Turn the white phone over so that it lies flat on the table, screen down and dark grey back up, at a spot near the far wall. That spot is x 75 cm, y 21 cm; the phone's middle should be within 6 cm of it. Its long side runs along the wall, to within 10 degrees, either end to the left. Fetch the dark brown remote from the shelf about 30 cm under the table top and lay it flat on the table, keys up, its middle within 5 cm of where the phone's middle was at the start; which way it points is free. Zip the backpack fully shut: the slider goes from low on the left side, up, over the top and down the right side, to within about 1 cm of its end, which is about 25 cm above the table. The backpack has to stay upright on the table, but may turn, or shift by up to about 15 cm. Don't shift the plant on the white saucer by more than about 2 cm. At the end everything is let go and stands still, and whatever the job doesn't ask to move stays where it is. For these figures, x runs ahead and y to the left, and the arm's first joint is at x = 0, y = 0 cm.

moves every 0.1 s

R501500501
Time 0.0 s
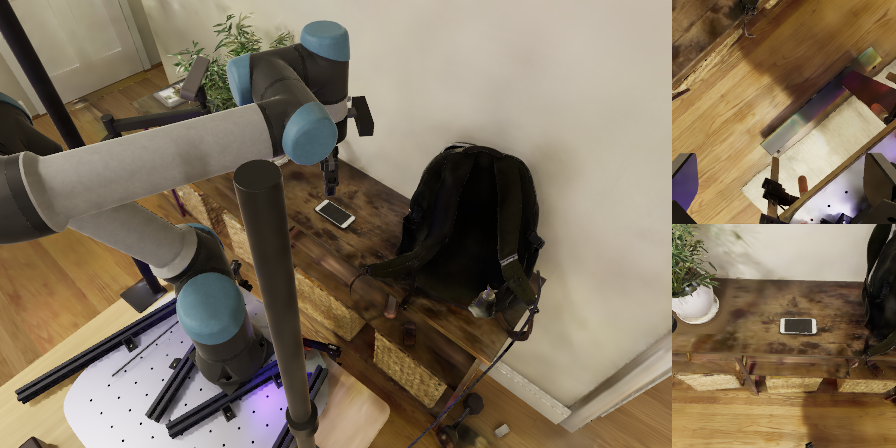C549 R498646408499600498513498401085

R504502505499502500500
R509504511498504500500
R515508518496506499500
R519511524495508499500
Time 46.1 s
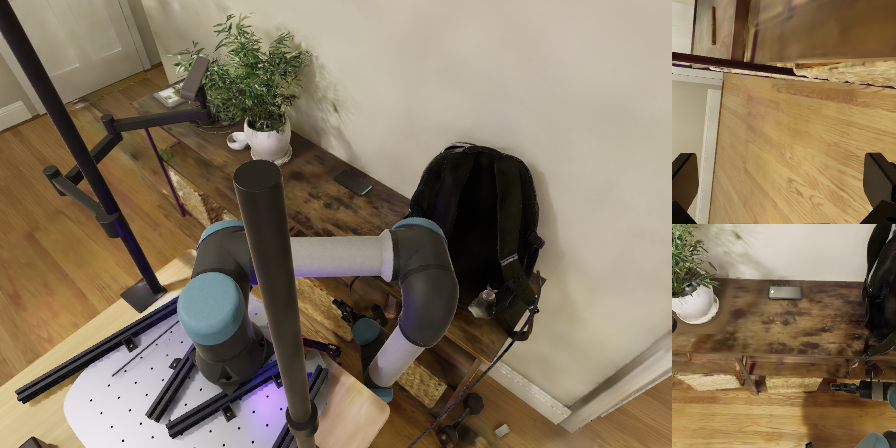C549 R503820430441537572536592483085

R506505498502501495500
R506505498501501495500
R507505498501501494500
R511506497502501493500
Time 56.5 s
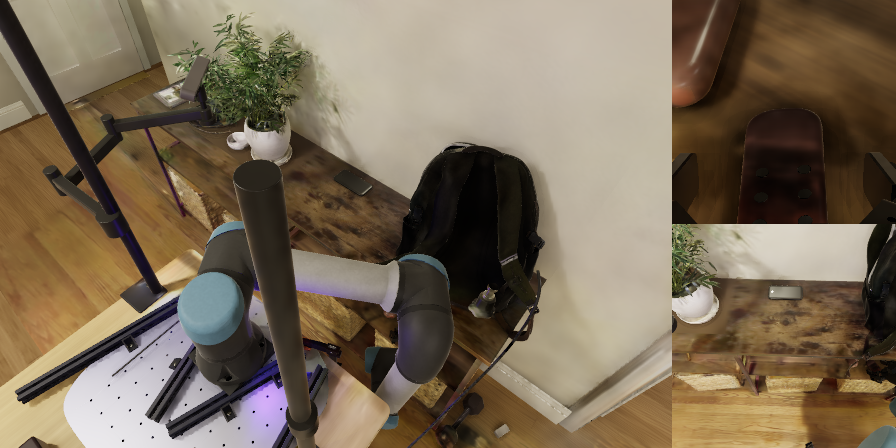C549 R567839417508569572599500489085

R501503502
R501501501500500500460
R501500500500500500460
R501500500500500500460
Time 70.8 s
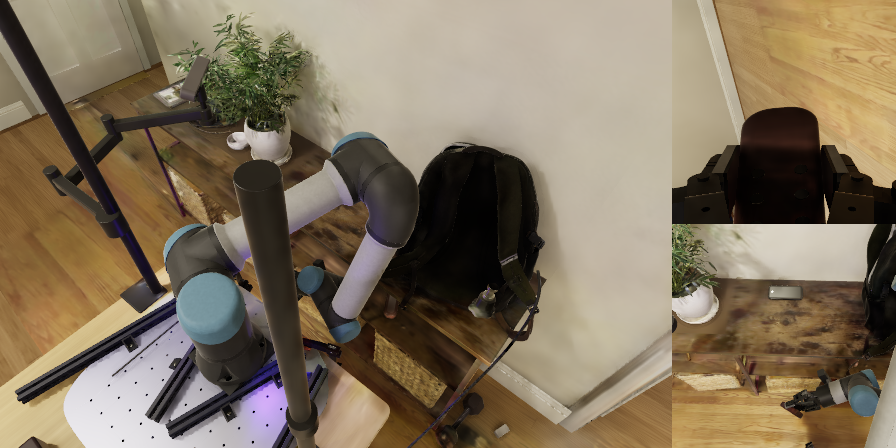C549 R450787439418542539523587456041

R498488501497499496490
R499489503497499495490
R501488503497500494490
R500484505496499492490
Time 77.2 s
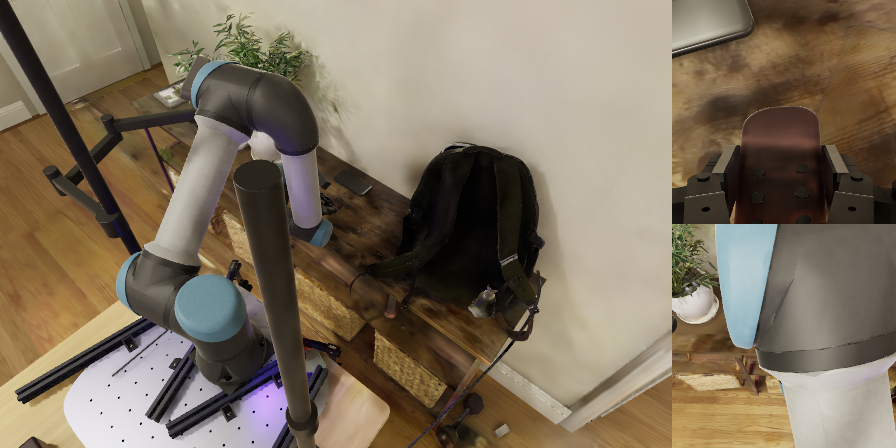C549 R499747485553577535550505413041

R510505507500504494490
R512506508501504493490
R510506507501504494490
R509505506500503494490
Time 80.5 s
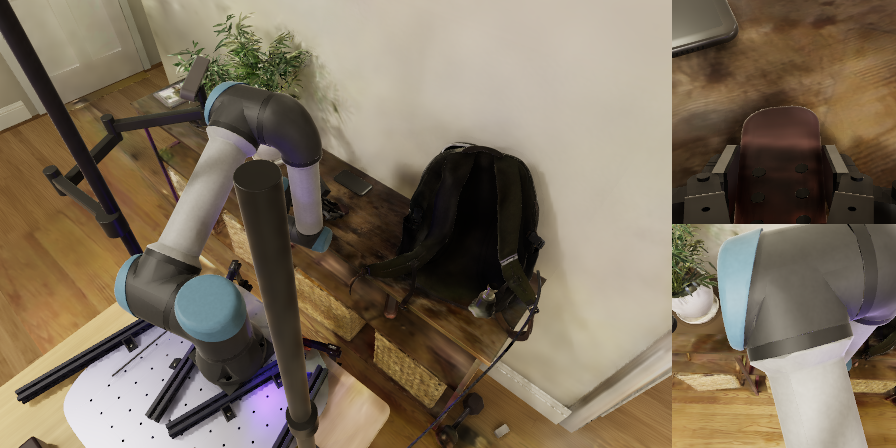C549 R504758489564570532544500410041

R501500500500500499529
R500500500500500500529
R500500500500500500521
R499500500500500500509
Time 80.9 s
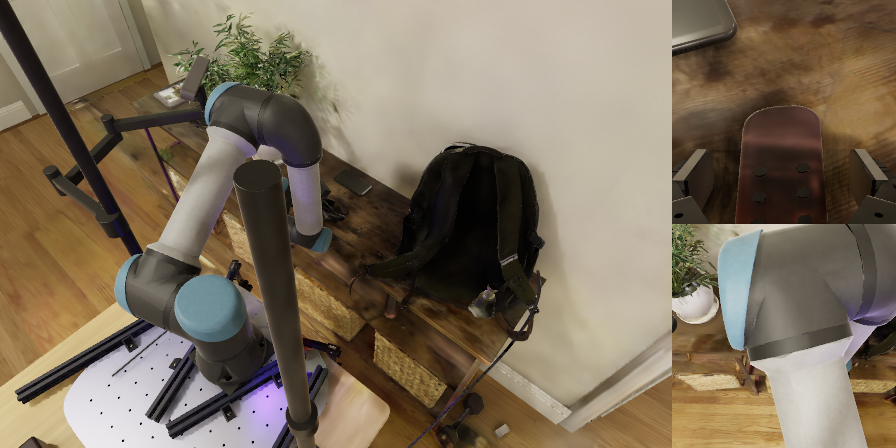C549 R504759489564570532544500410070

hold
hold
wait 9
R499494499
R498488499
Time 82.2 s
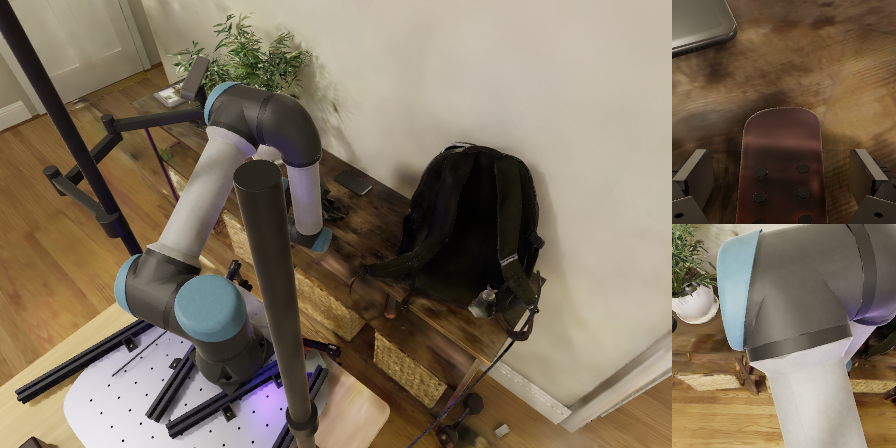C549 R504758488565570532544500410070

R497483498
R496483498
R496483498
R497488499
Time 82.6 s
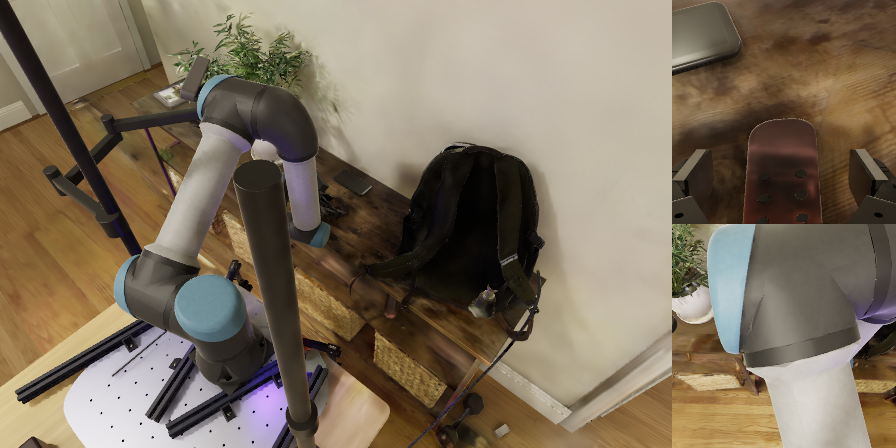C549 R503753488565570532544500410070

R500488497499501499500
R502487495
R504484494498502499500
R504484494498502499500
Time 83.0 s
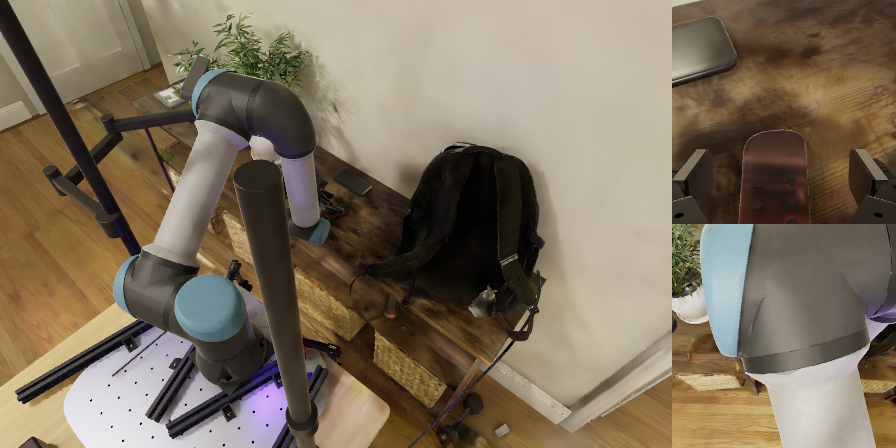C549 R503747487566569530543498410070

R504486495
R507488493498502498488
R510491492497503497488
R514492490497503496489
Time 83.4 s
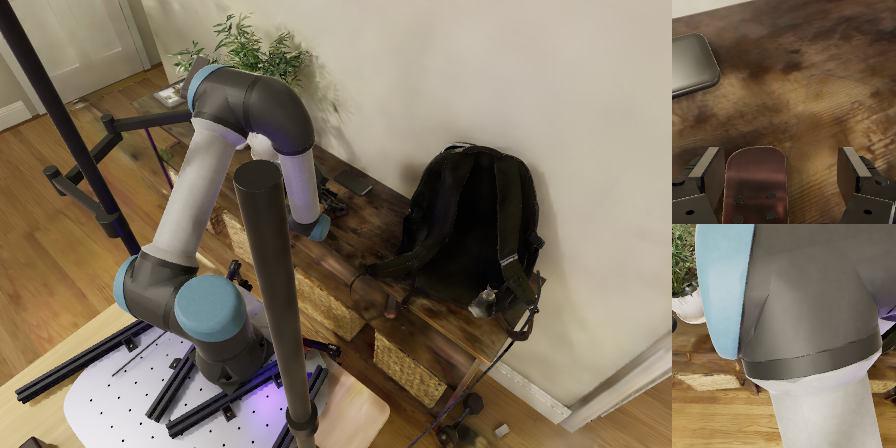C549 R506744484568568526540494409058

R514492491497503497500
R514492491497503497500
R514492491496504497500
R515492491497504497500
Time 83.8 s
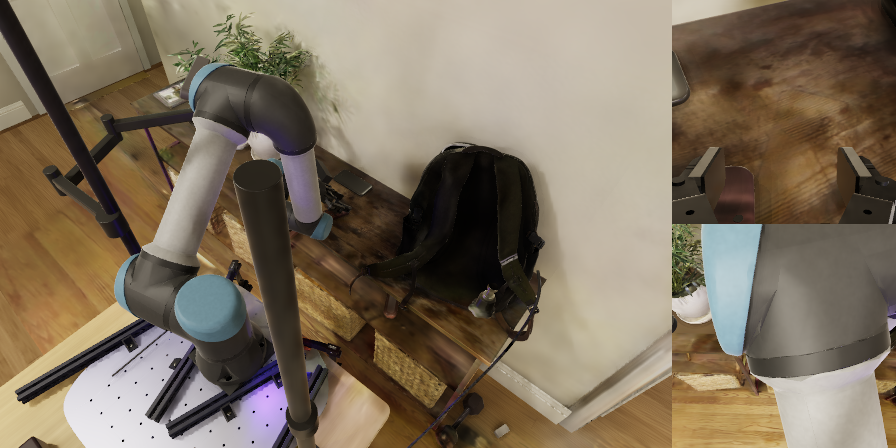C549 R510741481572567520536489407058

R511494494498502498500
R510494494498502498491
R511494493497503497491
R515493491497504497491
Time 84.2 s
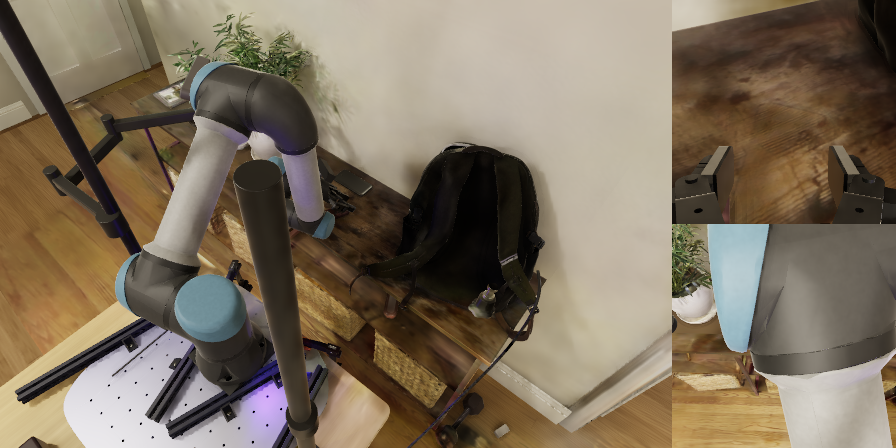C549 R514740479574565516533485407049

R515493492497504497500
R515493492497503497500
R515492491496503497500
R516492491496503497500
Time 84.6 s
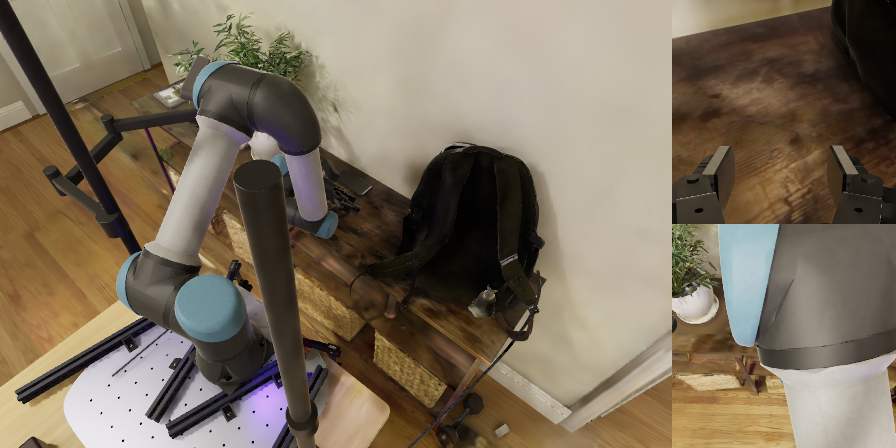C549 R519738476577563510528480406049

R514493492497503497500
R514493493497503497491
R514493492497503497491
R515493491497504497492
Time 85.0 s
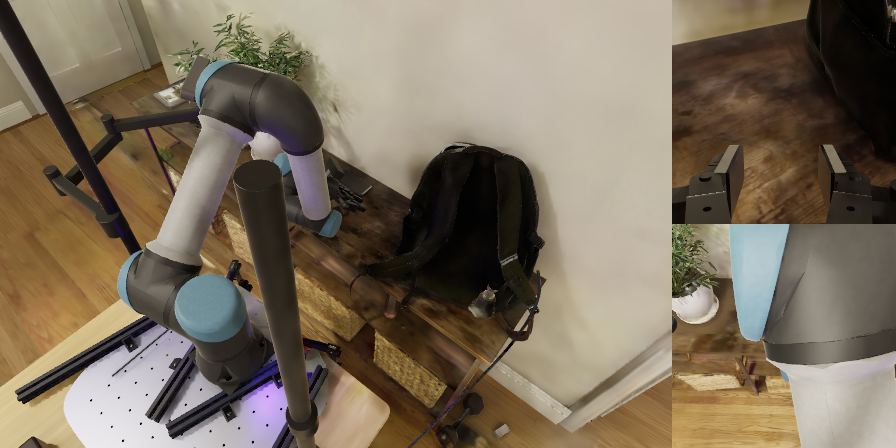C549 R523736473579561505525476406040

R515493491497504496500
R515493491497504497500
R515493491496503497500
R515494491496503497500
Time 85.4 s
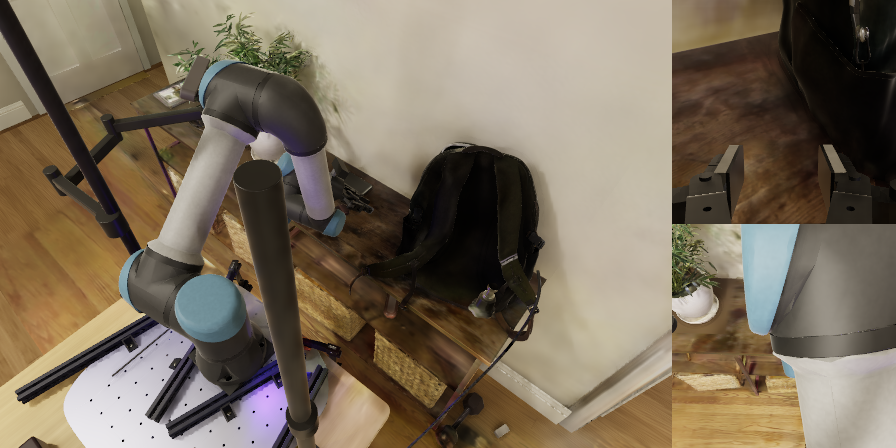C549 R528733470582558499519471406040

R514494492497503497500
R514495492497504497491
R514497491496504497491
R514496491496504497491
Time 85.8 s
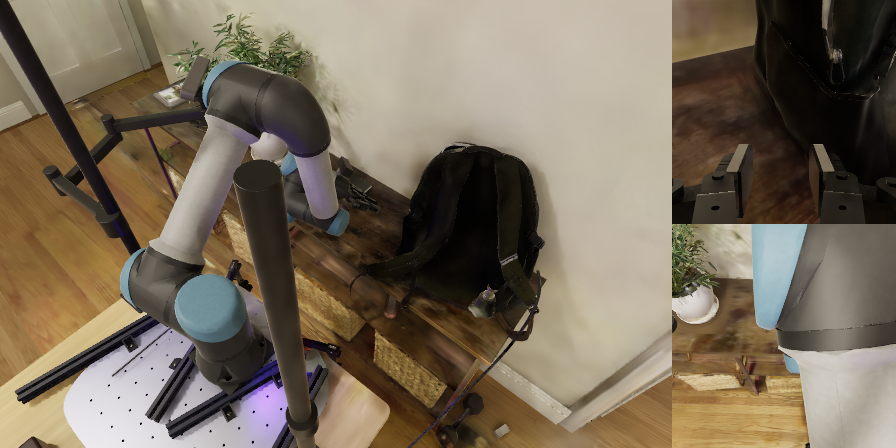C549 R533731468584555494514467407031

R513497491496503497500
R512498492497503497500
R512498493497503497500
R510499493497503498500
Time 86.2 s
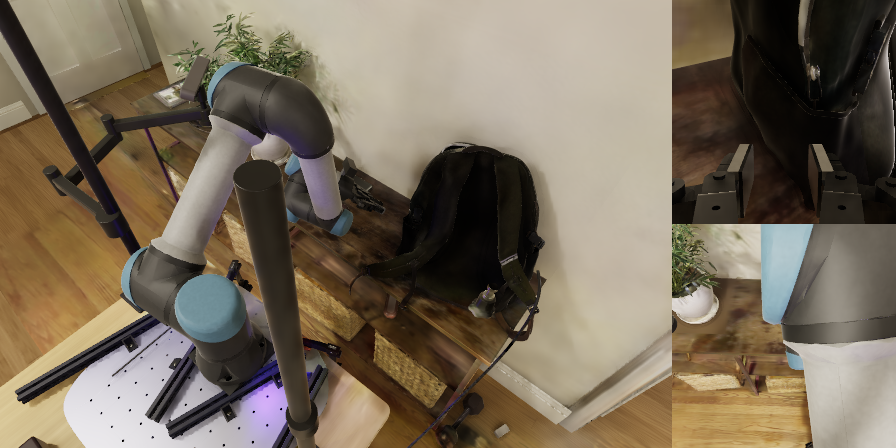C549 R537729465585551488509463408030

R509499493497503498500
R508500494497502499500
R506501495
R506503496498502499493
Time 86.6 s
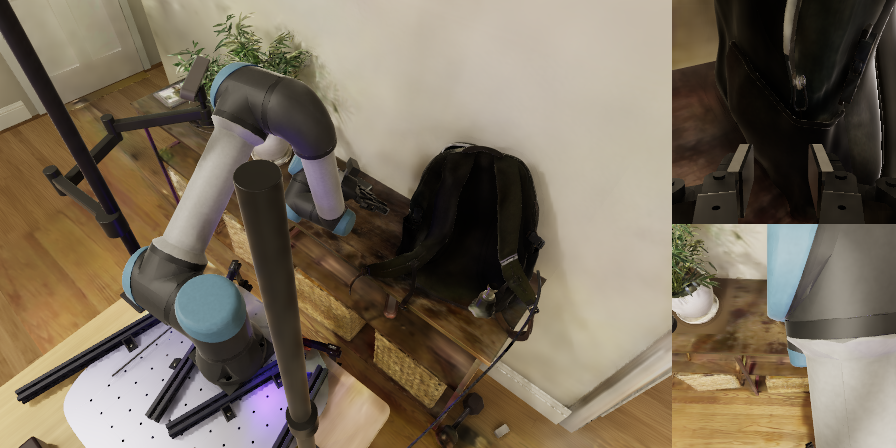C549 R539729464586549485506460408030

R506504497498502498493
R506505497497503498494
R505505496497502498500
R505505496497502498500
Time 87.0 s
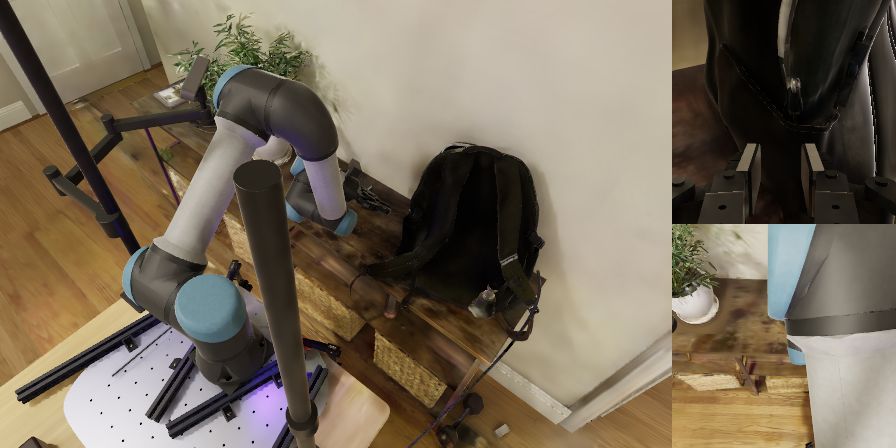C549 R541729463587546481503458409023

R504505497498502498500
R504504497
R503504497498502499500
R503504497
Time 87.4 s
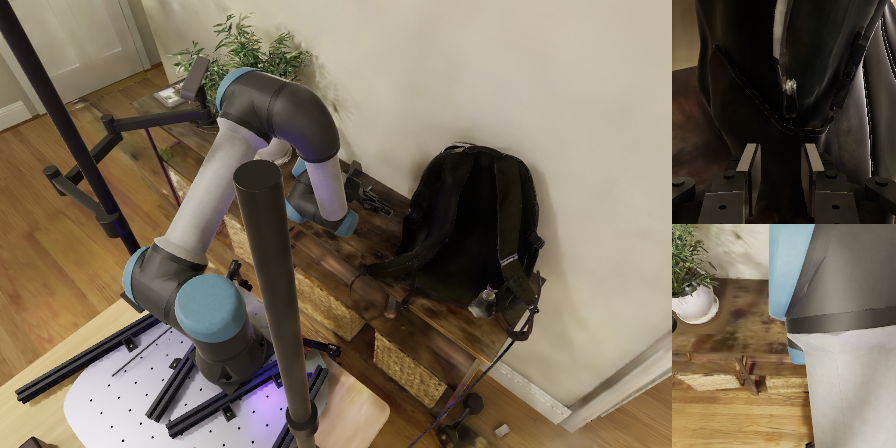C549 R543730462587544479500456410023

R503505498
R503504498498501499500
R503504498
R502504497498502499500
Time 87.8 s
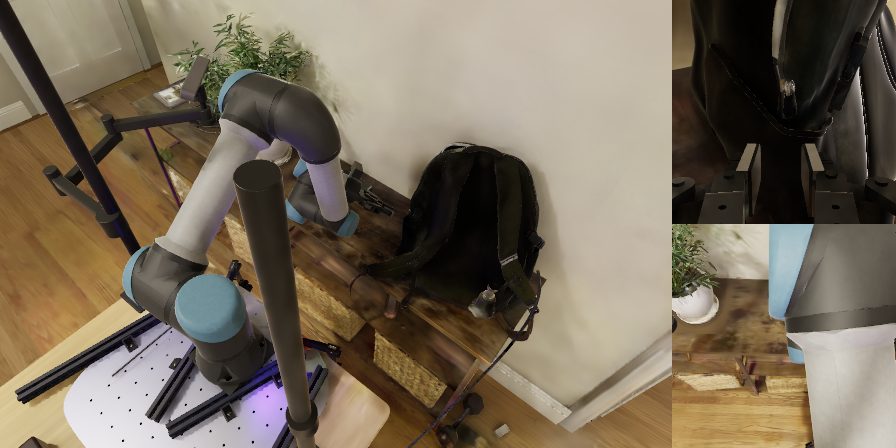C549 R543730462587543477498455411023

R502504497
R502504498498502499500
R503504498
R503504498
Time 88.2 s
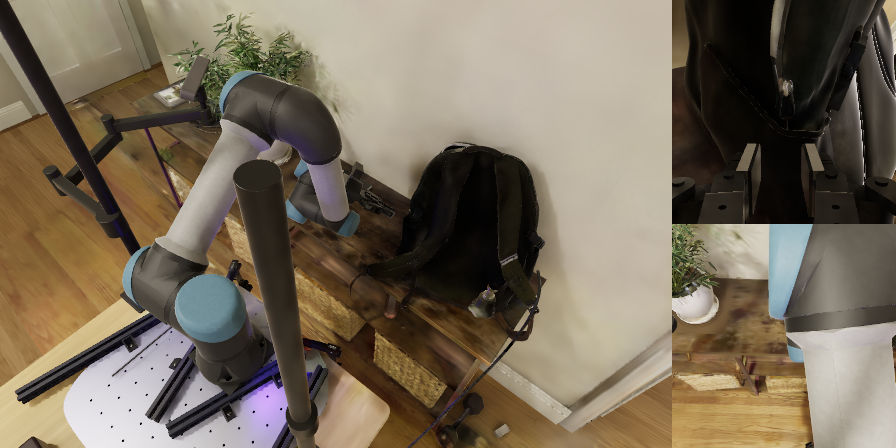C549 R544731462587541475496454411023

R503504497499501500500
R502504498498501499500
R502504498
R501503498
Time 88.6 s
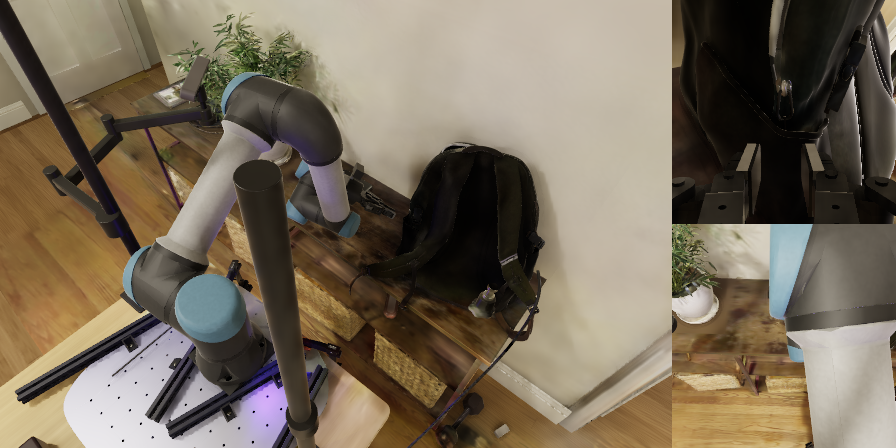C549 R545731461588540473495453412023

R500503499
R500503499
R500503499
R500502499
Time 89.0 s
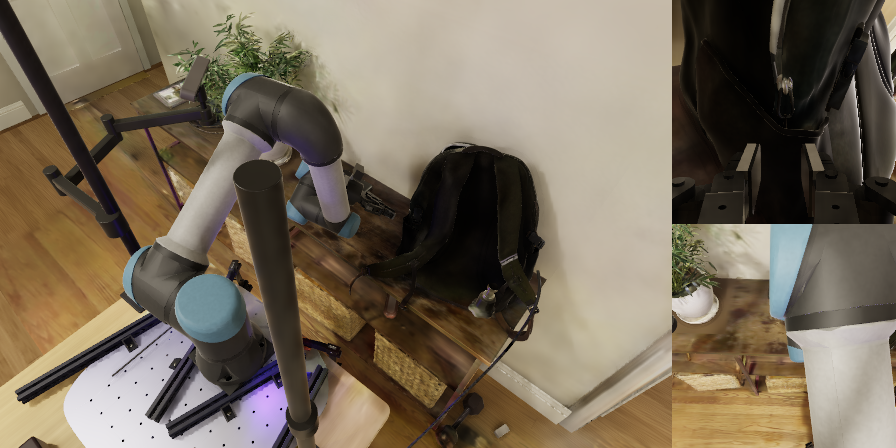C549 R545732461588540473495452412023

hold
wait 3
R505502497
R510504495
R513506494
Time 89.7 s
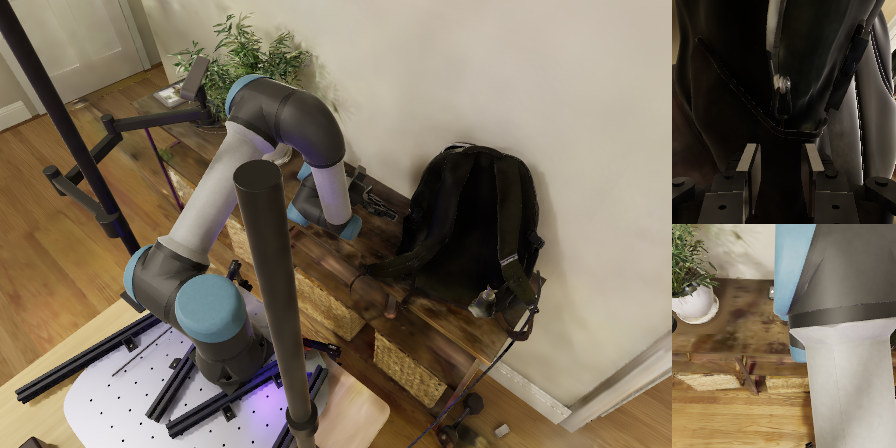C549 R547733460588540473495452412023

R510505496
R509504497501500501500
R509504497
R509504497
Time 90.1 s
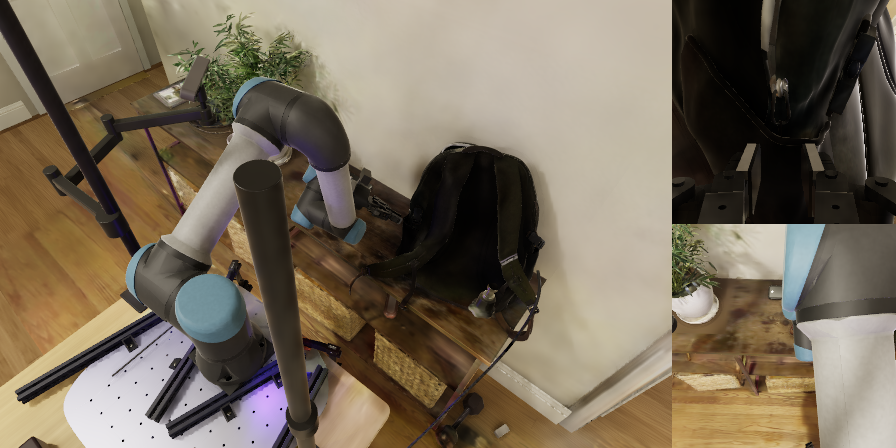C549 R550735458587541473495453412023

R508504497
R507503497
R505502498
R505502499
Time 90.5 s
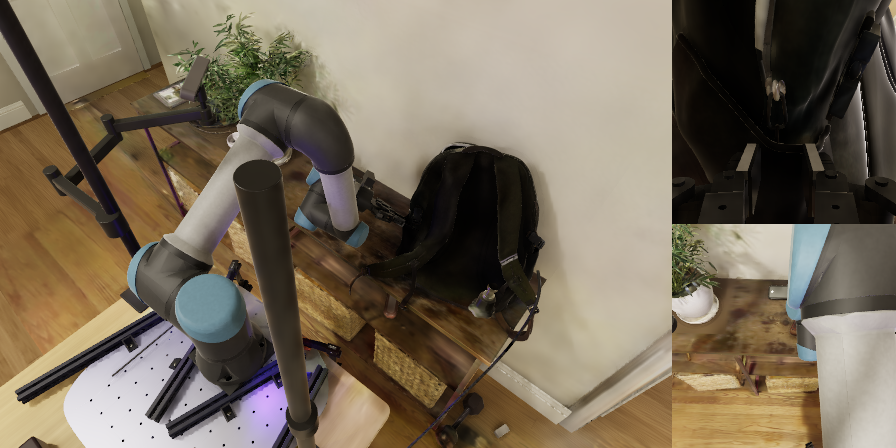C549 R553736457587541473495453412023

R505502499
R505503499
R504502499
R504502500
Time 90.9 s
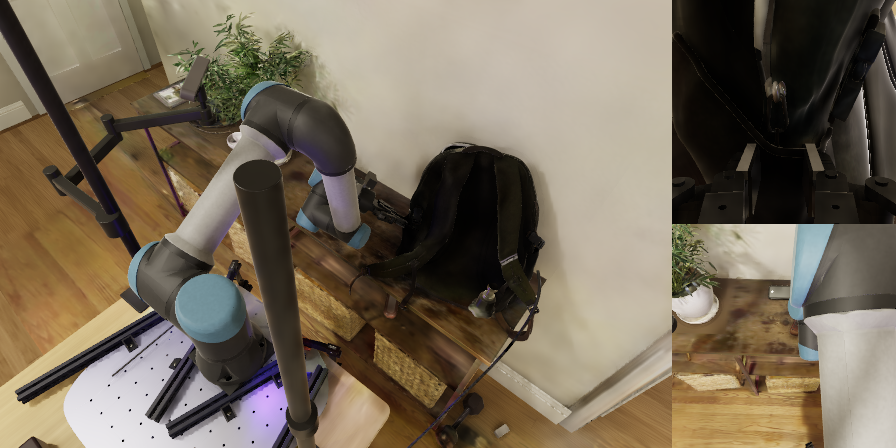C549 R554736457587541473495453412023

R505502499
R504502499
R503502499
R503501500
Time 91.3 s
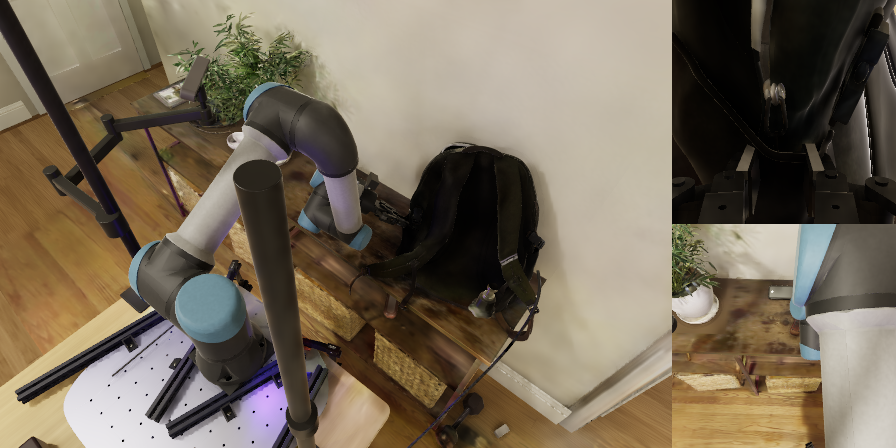C549 R555737456587541473495453412023

R503501500
R503501500
R502502500
R503502500
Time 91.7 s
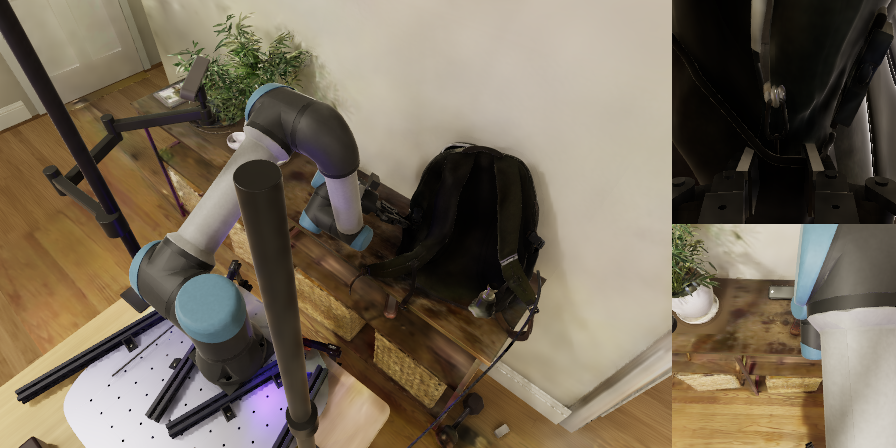C549 R556737456587541473495453412023

R503501500
R503501500
R503501500
R503502499
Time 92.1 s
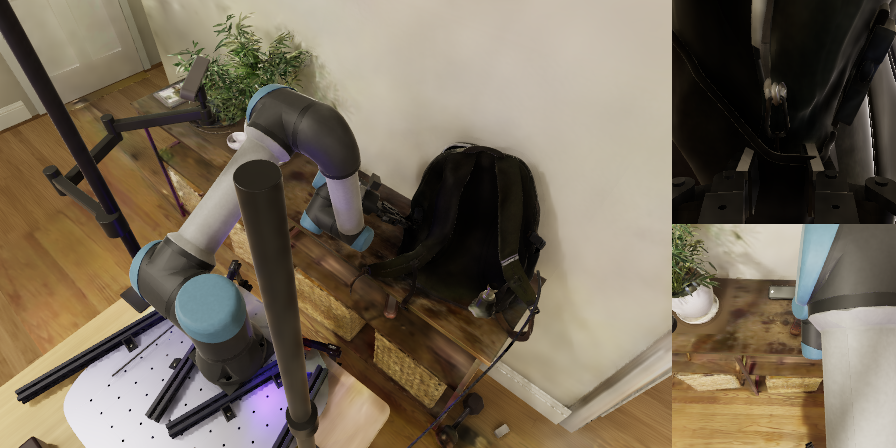C549 R557738456587541473495453412023

R503501499
R503501499
R502500500500500500477
R501500500500500500477
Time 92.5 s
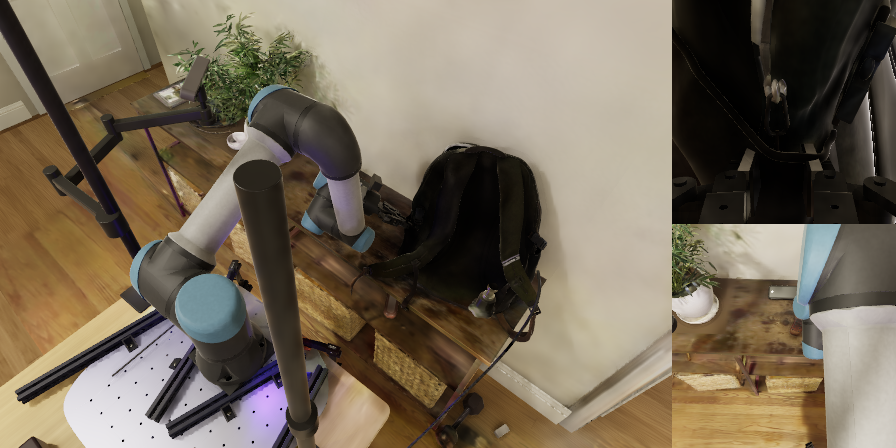C549 R558738456587541473495453412014

R500500500500500500478
R500500500500500500494
R500500500501500500494
R500500500501500500494
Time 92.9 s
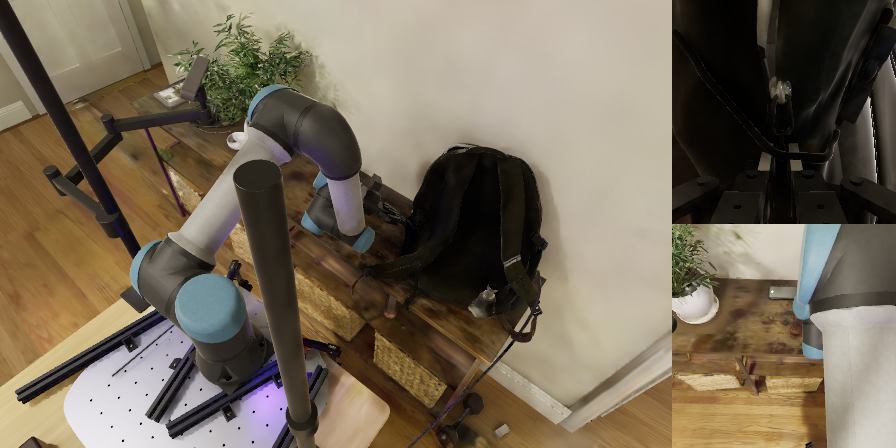C549 R558738456587541473495453412006

R500500500
hold
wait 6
R499496504501499500494
R497492508503499501494
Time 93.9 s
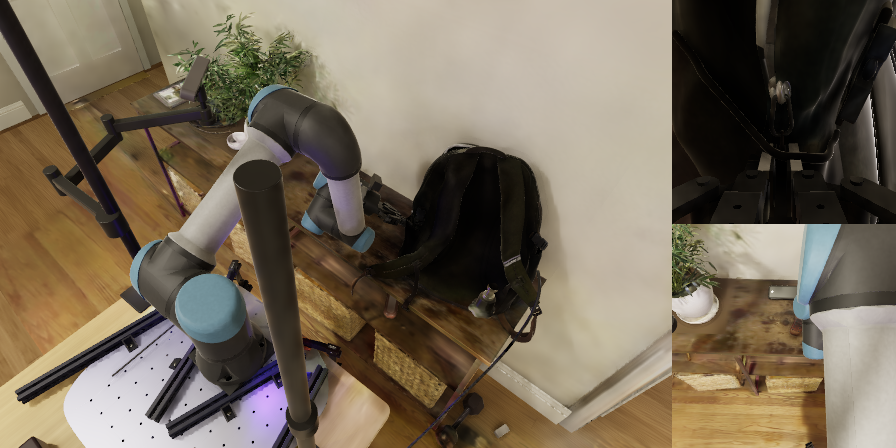C549 R558738456587541474496454411006

R496488511505499501494
R496488510505500501494
R496487510505500500494
R495487511505500500494
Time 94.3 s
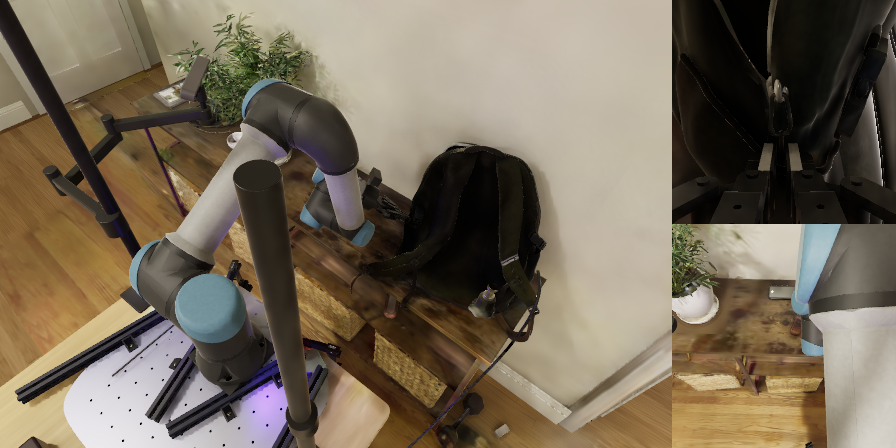C549 R556734459587544477496459409006

R495485512505499500494
R495487511505499500494
R497485510507500500494
R498484511509501500494
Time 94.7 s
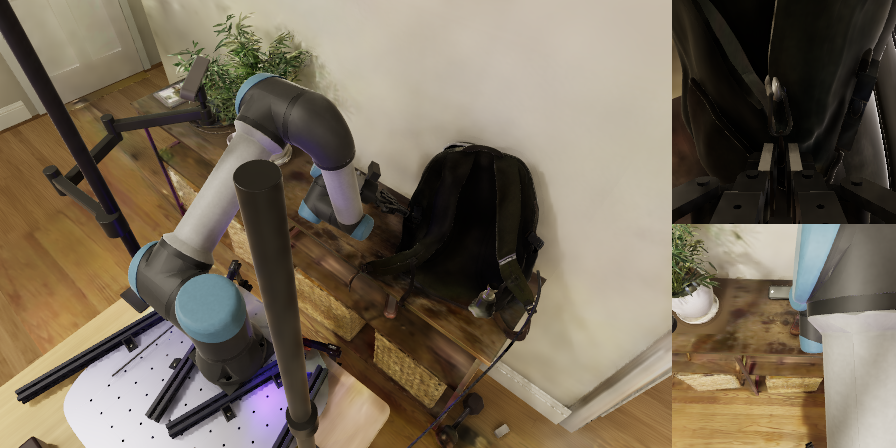C549 R555731463586546480497465406006

R498482512511501500494
R498486509508501500494
R500486507509501500494
R502485507511502500494
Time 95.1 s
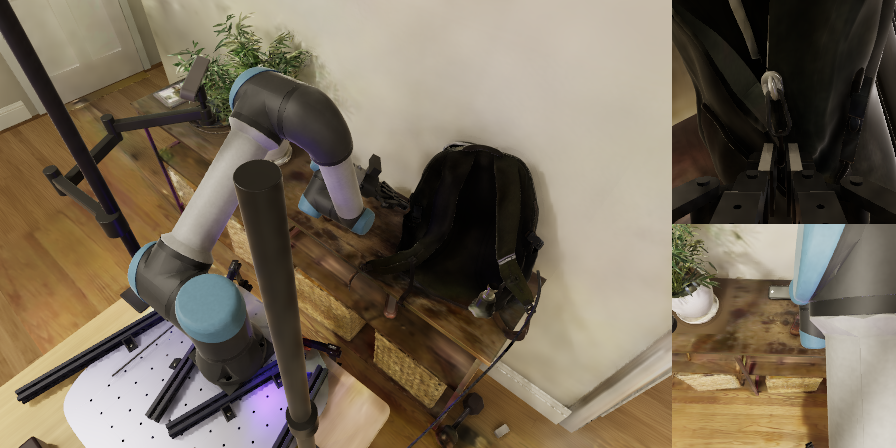C549 R555727465586549484495476403005

R503481509514502500494
R502486506509502500494
R503486505509501500494
R504485505511502499494
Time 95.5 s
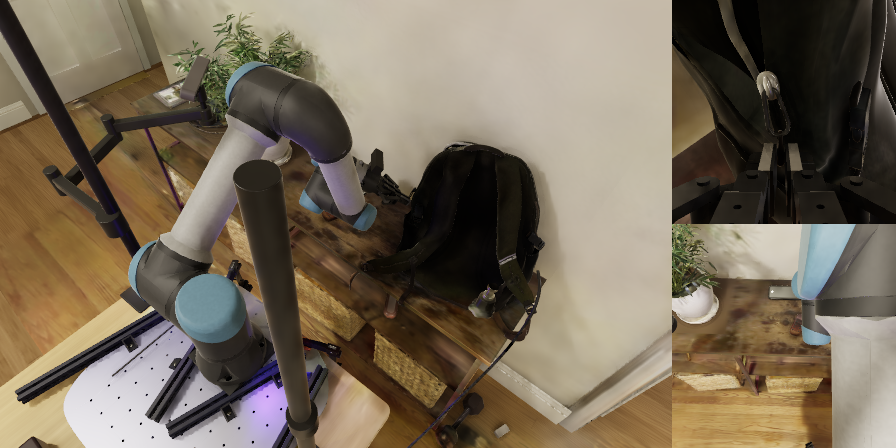C549 R556723467585551488493489401005

R505480507515503499494
R503485504509502499494
R503485504509502500494
R504484504510502500494
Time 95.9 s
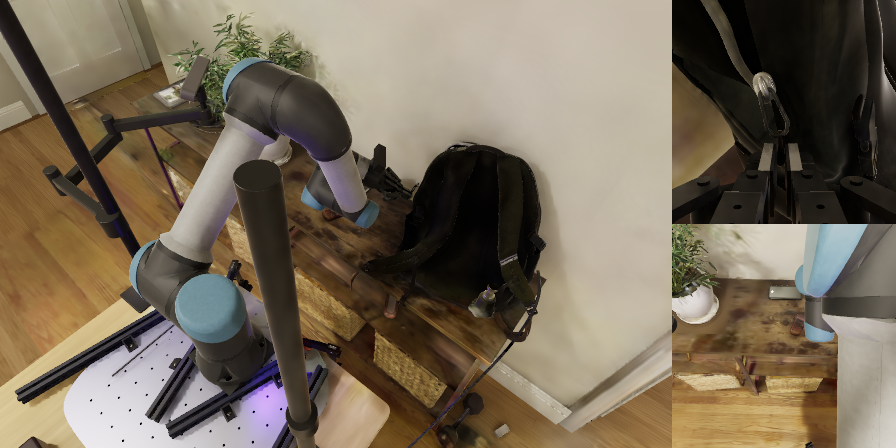C549 R557719469585552492491499400005

R505480506514503500494
R503486503509502499494
R503486504510502499494
R504484504511502500495
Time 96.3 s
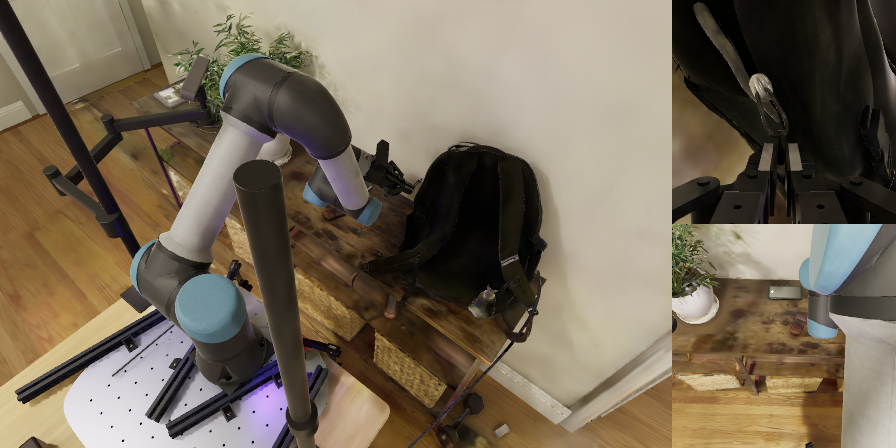C549 R558714471585553498488515402005

R505481505514502500495
R503486503509502500495
R503486503509503500495
R504484504511504501495
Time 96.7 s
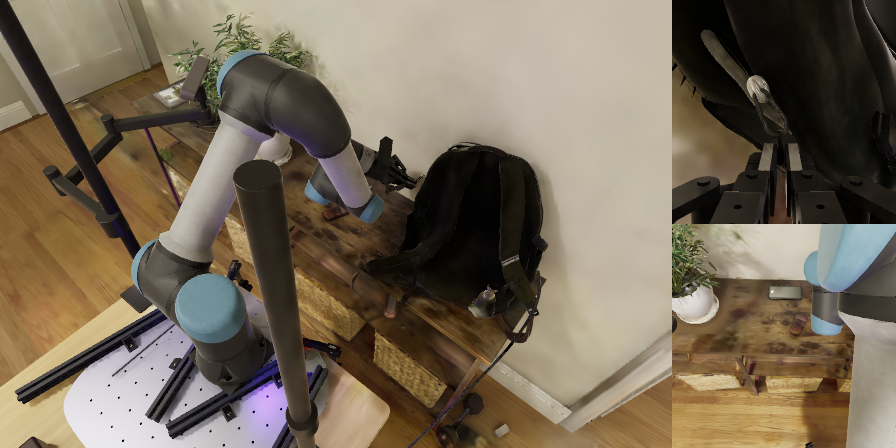C549 R559710472584554502485527405005

R505480505514504501495
R504481505514505502495
R504481505514507504495
R503485504511506504495
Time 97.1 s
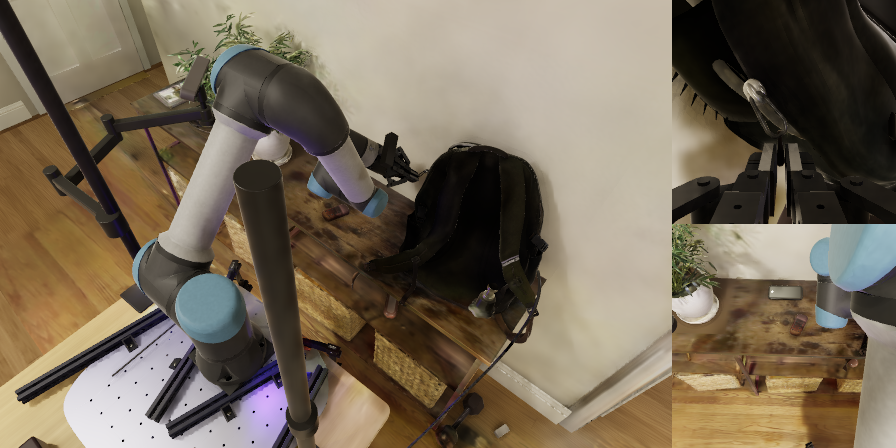C549 R561705474582557506477541412005

R504484504512507504495
R505483504513507504495
R505483504512507503495
R505483504512506503495
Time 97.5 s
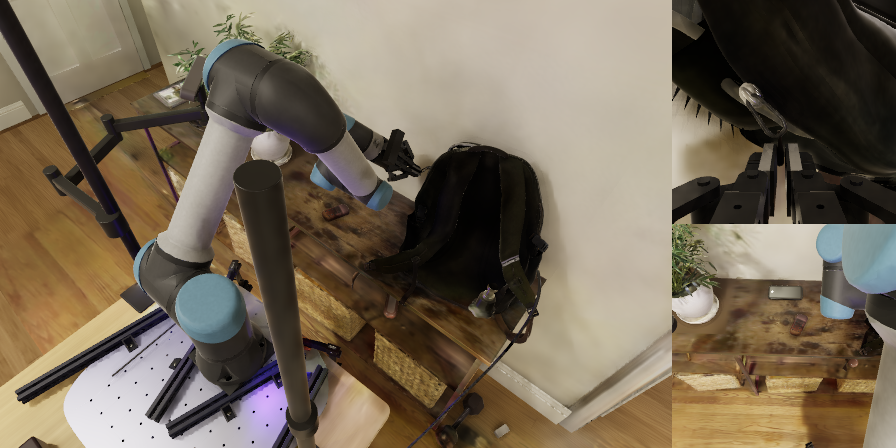C549 R562701475579561507468552421005

R505482504512507504495
R505483503512506504495
R505482502512506504495
R505481502513507504495
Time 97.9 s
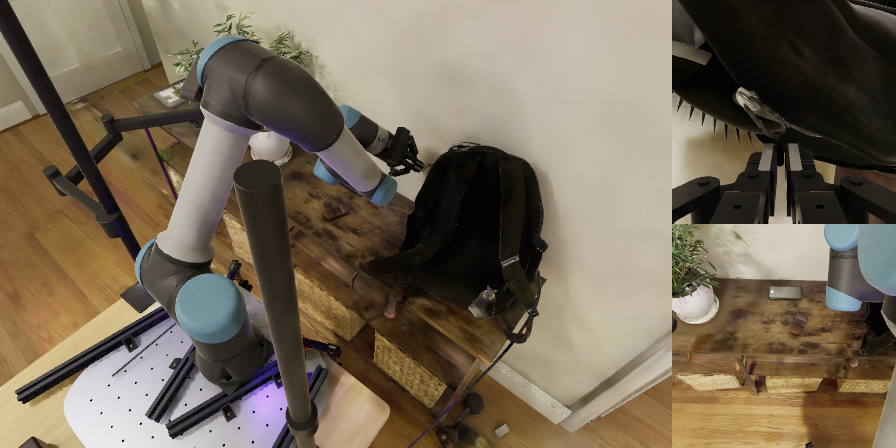C549 R563697476576564510459560432005

R504482502512507504495
R504483501512506503495
R504482500513506504495
R504483500512506504495
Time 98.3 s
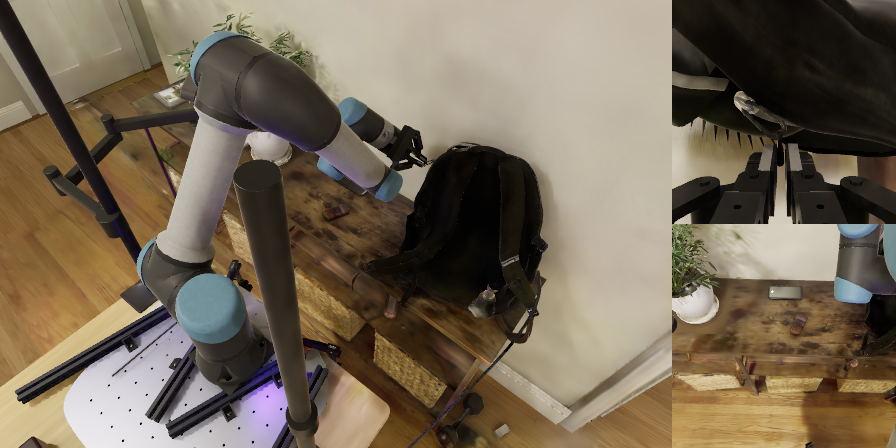C549 R564693476574566514451566443005

R503483499511507504495
R503482499512507504495
R504482499511506503495
R504482499512506503494
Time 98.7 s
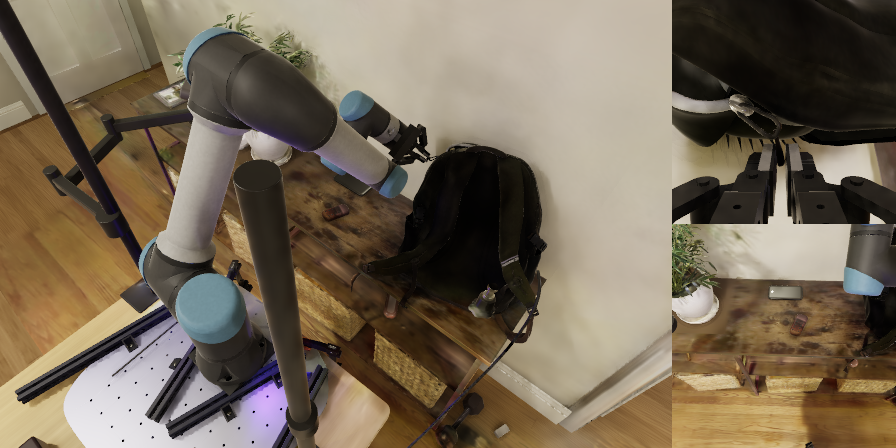C549 R565688475571569517442570458006

R503482498512507504494
R503482498512507504494
R504482498511506504494
R505482498512507504494
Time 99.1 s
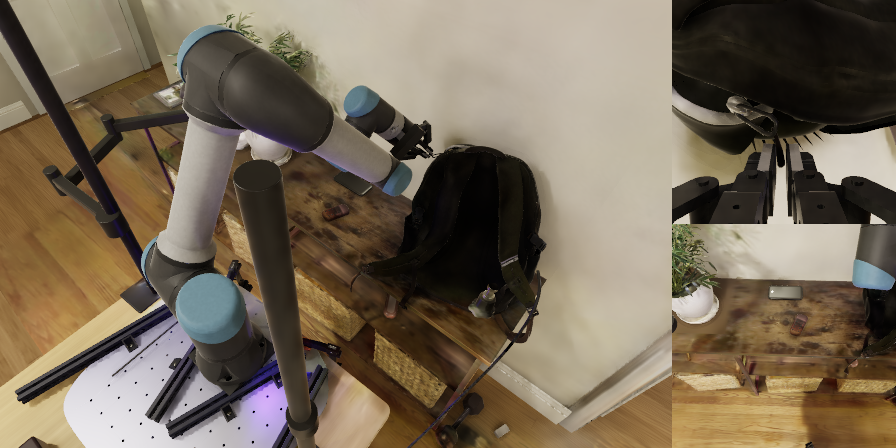C549 R566684475568570521436571471006

R504482498512507504494
R505483499512507504494
R507482499512506504494
R507482499512506504494
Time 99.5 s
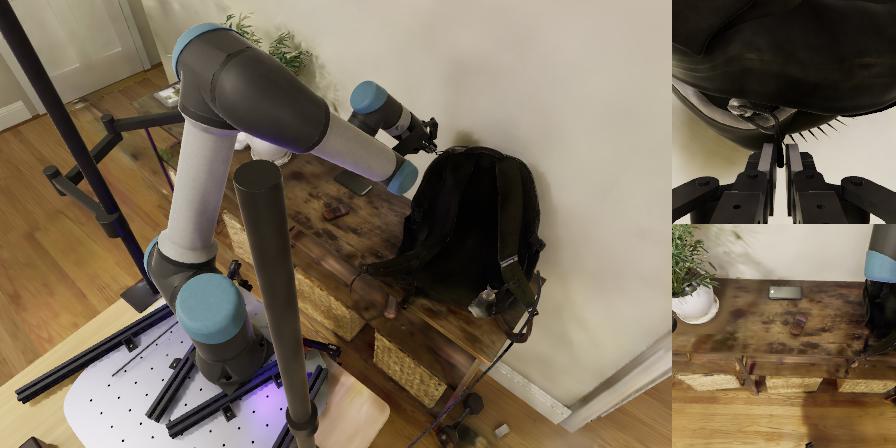C549 R569678474565571527429570490006

R509482499512506503494
R510483500512507503494
R511484500511507503494
R512485501511507504494
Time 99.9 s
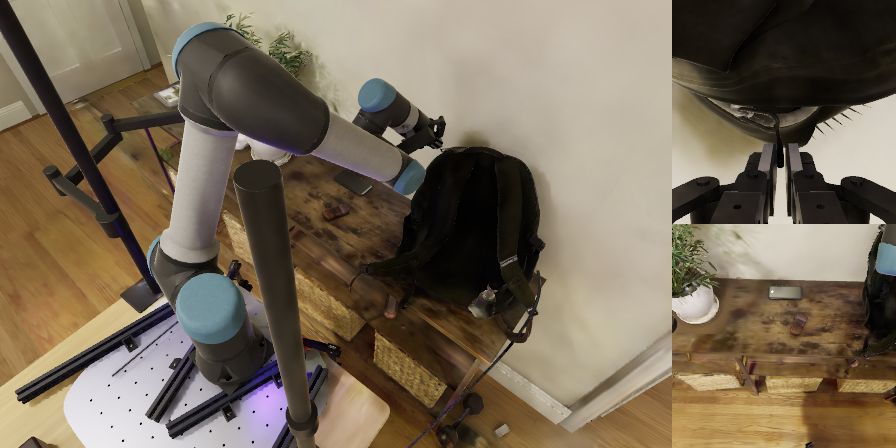C549 R572675474564570531425566505006

R514485501512507504494
R514486501512506504494
R514487500512506504494
R515488500511506504494
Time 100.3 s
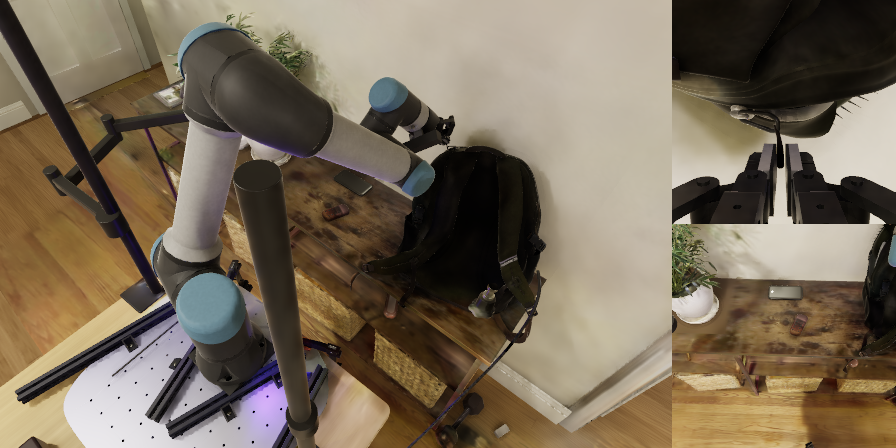C549 R576672474562570535422560518006

R516489500512506504494
R517491500509504505494
R517493500507503506494
R517494499505502506494
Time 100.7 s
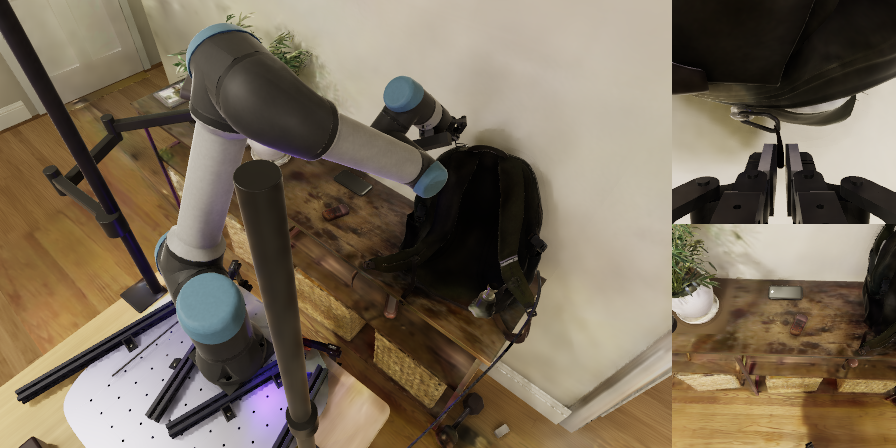C549 R582669474559569541420551530006

R516496499505502506494
R512498499504501504494
R511499499503501505494
R511500498503501505494
